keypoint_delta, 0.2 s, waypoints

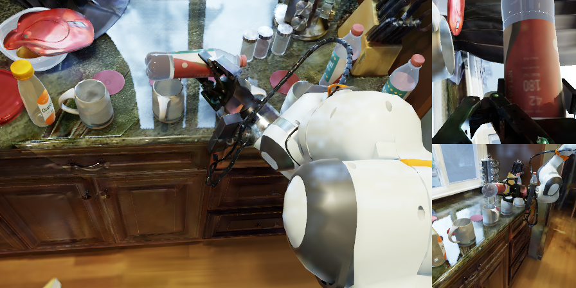R 25 678 646, -71 -17 69, 17 -98 -6, 62. Camera 1091, 8 84 54, 100 -9 0

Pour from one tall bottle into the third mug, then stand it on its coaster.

R527454545507501493465583487
